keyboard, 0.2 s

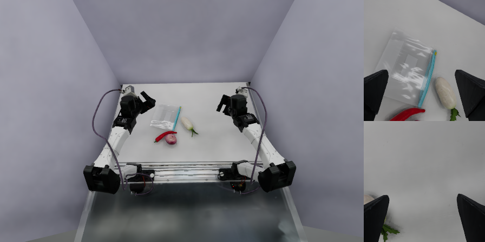R 254 717 504, 4 53 85, 95 24 -19, 88. L -221 687 522, 15 39 91, 85 -53 8, 89. Camera 951, -2 87 50, 100 2 0

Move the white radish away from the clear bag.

R> a26 f12 s1 k5 q5 l4 x5
